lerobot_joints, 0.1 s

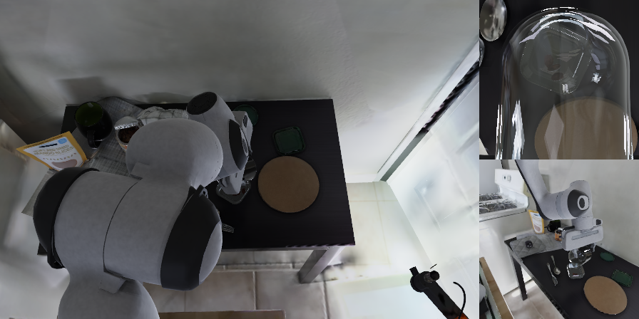R joints -12 13 -6 -137 -35 148 -22, 461 -179 166, -8 -33 -94, 98 -19 -2, 73. Camera 13 -170 1126, 44 0 -90, 0 -100 0
{"j1.pos": -12.0, "j2.pos": 13.4, "j3.pos": -6.2, "j4.pos": -137.5, "j5.pos": -35.0, "j6.pos": 147.6, "j7.pos": -22.0, "grip.pos": 93}

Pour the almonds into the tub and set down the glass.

{"j1.pos": -6.8, "j2.pos": 18.3, "j3.pos": -11.5, "j4.pos": -131.4, "j5.pos": -53.1, "j6.pos": 141.0, "j7.pos": -8.1, "grip.pos": 80}
